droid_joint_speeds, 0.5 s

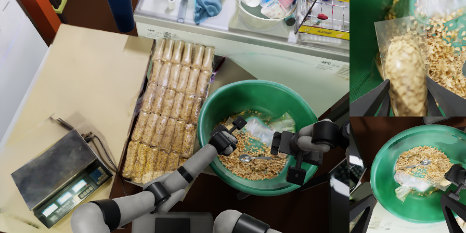R joints -38 114 -19 -116 5 -75 -79, 296 -373 396, -2 -8 -100, 28 96 -8, 90. L joints -6 -32 -45 -70 -15 74 2, 460 -229 97, 41 -24 -88, -71 -69 -14, 41. Camera 58 -38 1216, 40 2 -92, 3 -100 -2

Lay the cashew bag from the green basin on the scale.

[0.00, 0.00, 0.00, 0.00, 0.00, 0.00, 0.00, 0.01, -0.65, 0.33, -0.09, -0.41, 0.37, 0.27, -0.74, 0.80]
